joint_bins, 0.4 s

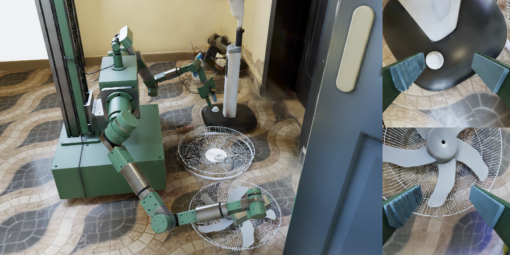R joints 138 -40 -102 -65 69 109 -111, 498 -571 146, 11 37 -92, 95 25 21, 74. L joints -108 -62 105 -112 -37 95 6, 537 440 119, 34 -20 -92, -54 -84 -2, 74. Camera 123 -1551 1311, 11 82 -56, 99 -14 0

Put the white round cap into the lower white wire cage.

128 128 128 128 128 128 128 220 122 132 130 165 120 116 154 218
